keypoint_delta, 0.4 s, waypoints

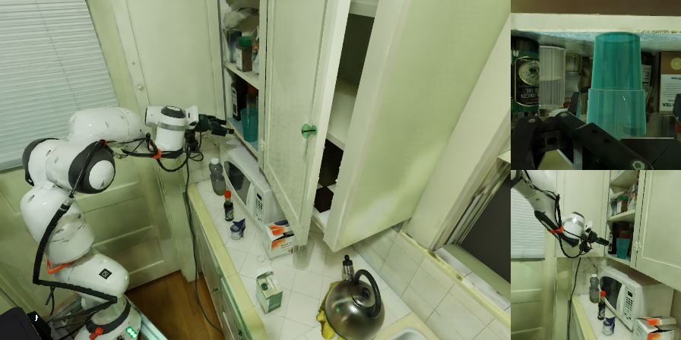R -107 560 1079, 85 34 40, -42 -1 91, 88. Camera 1006, 0 59 81, 100 -1 0

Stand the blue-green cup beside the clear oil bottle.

R586527547501499496497500504
